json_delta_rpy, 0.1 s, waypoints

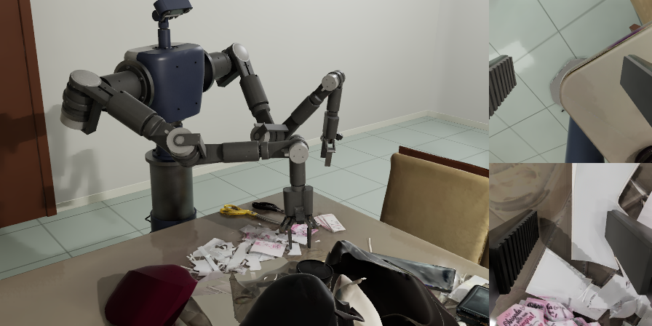R 597 -80 14, 5 3 -100, -81 -58 -6, 50. L 445 397 120, -10 1 -100, 61 -79 -7, 73. Camera 1329 -1481 863, -52 78 -34, 83 56 0

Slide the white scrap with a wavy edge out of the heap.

{"right": {"position": {"x": 9.1, "y": 1.3, "z": -1.8}, "rotation": {"roll": 0.1, "pitch": 0.5, "yaw": 0.7}, "grip": 0.72}, "left": {"position": {"x": -8.4, "y": -83.4, "z": -18.8}, "rotation": {"roll": -4.1, "pitch": 1.9, "yaw": -6.8}, "grip": 0.73}}
